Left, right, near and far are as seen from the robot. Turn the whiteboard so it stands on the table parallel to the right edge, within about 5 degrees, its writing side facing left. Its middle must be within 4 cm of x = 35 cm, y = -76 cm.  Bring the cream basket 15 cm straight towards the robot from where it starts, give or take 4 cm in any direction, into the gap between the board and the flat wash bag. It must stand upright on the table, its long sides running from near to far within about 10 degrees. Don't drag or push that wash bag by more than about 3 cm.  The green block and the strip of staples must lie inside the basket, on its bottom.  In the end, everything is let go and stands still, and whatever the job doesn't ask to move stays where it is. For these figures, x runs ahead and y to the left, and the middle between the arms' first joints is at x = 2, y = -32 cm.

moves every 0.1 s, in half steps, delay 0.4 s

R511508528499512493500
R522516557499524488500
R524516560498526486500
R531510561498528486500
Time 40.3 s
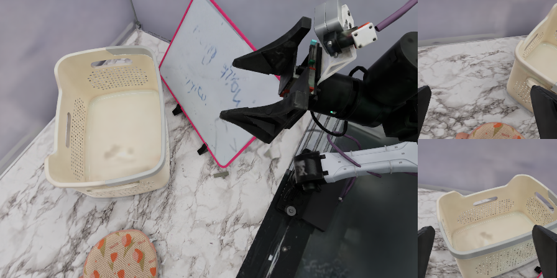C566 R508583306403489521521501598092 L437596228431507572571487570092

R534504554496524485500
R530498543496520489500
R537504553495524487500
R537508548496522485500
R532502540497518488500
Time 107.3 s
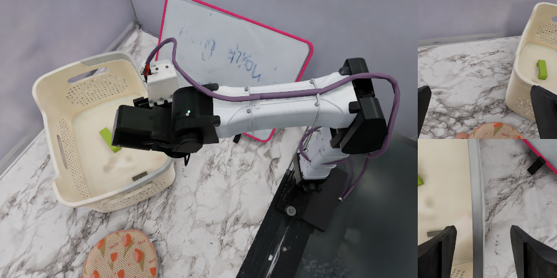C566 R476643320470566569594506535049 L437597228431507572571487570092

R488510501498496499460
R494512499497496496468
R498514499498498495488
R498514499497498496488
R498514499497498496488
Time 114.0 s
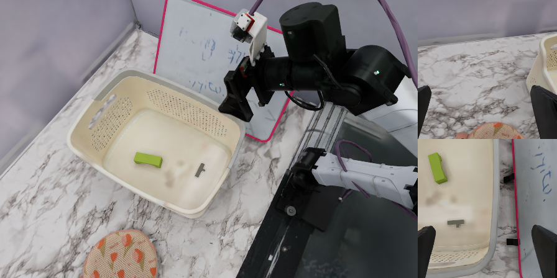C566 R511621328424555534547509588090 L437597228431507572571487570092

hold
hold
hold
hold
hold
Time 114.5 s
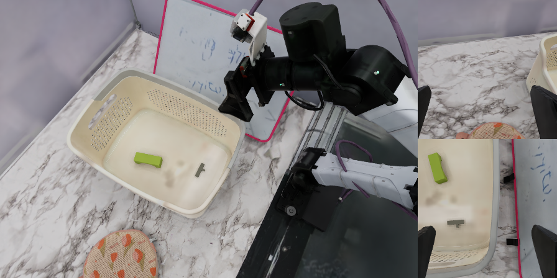C566 R511621328424555534546509588091 L437597228431507572571487570092

hold
hold
hold
hold
hold
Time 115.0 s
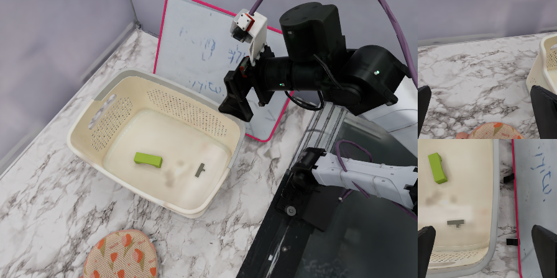C566 R511621328424555534546509588091 L437597228431507572571487570092

done
